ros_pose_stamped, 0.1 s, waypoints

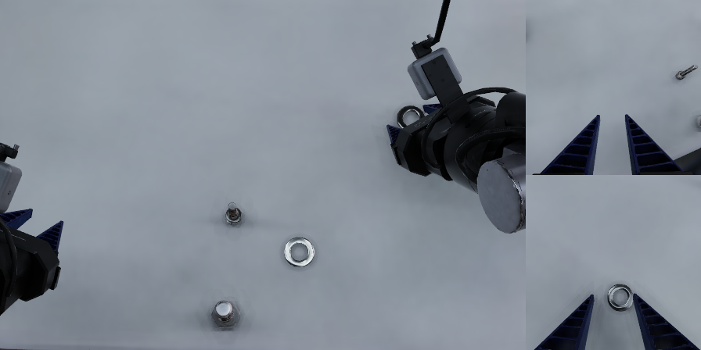R 476 -166 24, 54 34 -77, 52 -85 -1, 52. L 313 240 128, 60 -22 -77, -34 -94 0, 34. Camera 144 6 893, 28 1 -96, 3 -100 0
right_pose: {position: {x: 0.4759, y: -0.1662, z: 0.0243}, orientation: {x: -0.906, y: -0.253, z: -0.325, w: 0.095}}
right_gripper: {position: 0.0517}
left_pose: {position: {x: 0.3133, y: 0.2396, z: 0.1276}, orientation: {x: 0.928, y: -0.162, z: 0.332, w: 0.060}}
left_gripper: {position: 0.0342}

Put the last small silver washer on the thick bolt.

right_pose: {position: {x: 0.4762, y: -0.1732, z: 0.0220}, orientation: {x: -0.909, y: -0.249, z: -0.324, w: 0.088}}
right_gripper: {position: 0.0523}
left_pose: {position: {x: 0.3136, y: 0.2400, z: 0.1283}, orientation: {x: 0.927, y: -0.167, z: 0.330, w: 0.061}}
left_gripper: {position: 0.0336}
